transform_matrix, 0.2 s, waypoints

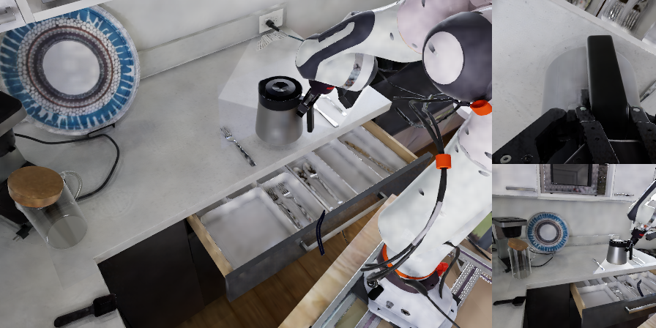R 470 -193 149, 32 9 -94, -24 97 2, 28. Camera -39 558 936, 46 -46 -76, -71 -71 0
matrix: -0.919 -0.236 0.315 0.470 -0.217 0.972 0.094 -0.193 -0.329 0.018 -0.944 0.149; gripper: 0.028

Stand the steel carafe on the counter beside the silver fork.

matrix: -0.902 -0.248 0.354 0.488 -0.230 0.969 0.095 -0.204 -0.367 0.004 -0.930 0.140; gripper: 0.000
